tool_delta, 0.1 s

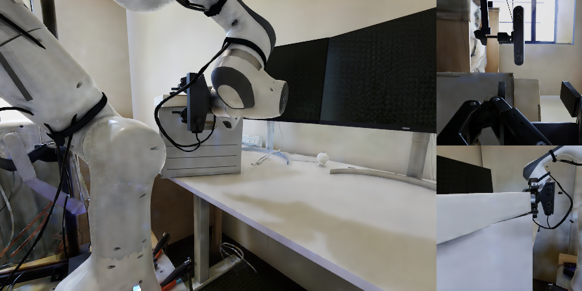R -133 -14 670, -80 0 60, 0 -100 0, 64. Camera 267, 0 19 98, 100 -1 0

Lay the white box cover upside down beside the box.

R486501518499499501501
